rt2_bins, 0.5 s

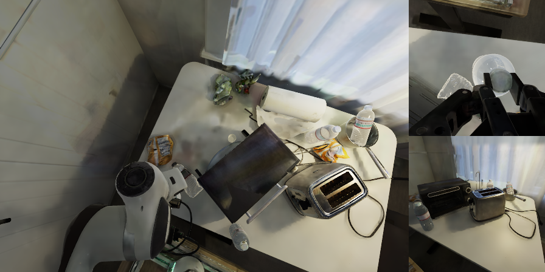R 266 213 232, -25 -7 -97, -20 98 -2, 27. Camera 415 122 898, 19 10 -98, 43 -90 -1

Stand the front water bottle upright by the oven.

0 125 78 127 128 128 128 255
